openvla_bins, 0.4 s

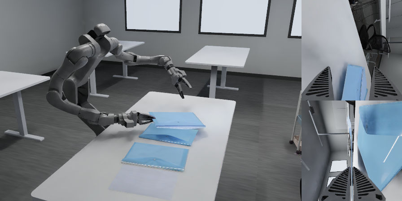R 18 124 1884, 97 1 23, -9 93 35, 5. L 275 -62 2143, 45 78 -43, 33 -59 -73, 118. Camera 838, 0 -94 -34

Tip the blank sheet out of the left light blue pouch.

150 113 167 125 116 127 1 128 128 128 128 128 128 255
